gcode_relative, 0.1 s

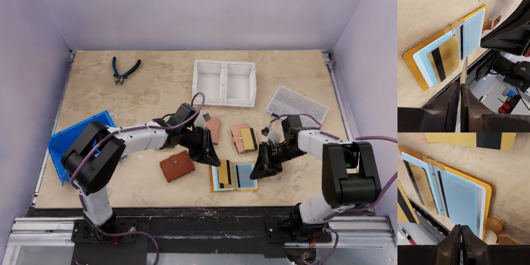R 181 -178 29, -2 66 -75, 0 -75 -66, 0. L 209 -49 75, -7 -76 -65, 2 -65 76, 1. Camera -162 10 959, 48 0 -88, 0 -100 0

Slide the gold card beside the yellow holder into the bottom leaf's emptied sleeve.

T1 G91 G1 X0.4 Y0.4 Z0.0 A0.0 B0.1 C0.2 S0.0
T2 G91 G1 X0.0 Y-2.0 Z-1.9 A0.0 B0.0 C0.0 S0.0
